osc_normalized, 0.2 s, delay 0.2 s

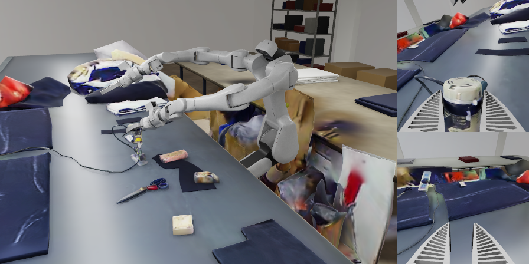R 784 -479 318, 85 -25 -47, -28 -96 0, 43. L 668 -189 161, 47 -73 -50, -88 -42 -22, 77. Camera 945 1637 812, -31 -89 -34, -94 33 0

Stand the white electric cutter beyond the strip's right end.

[0.000, 0.000, 0.000, 0.000, 0.000, 0.000, 0.28, -0.008, -0.004, -0.007, -0.001, -0.014, 0.004, -0.84]
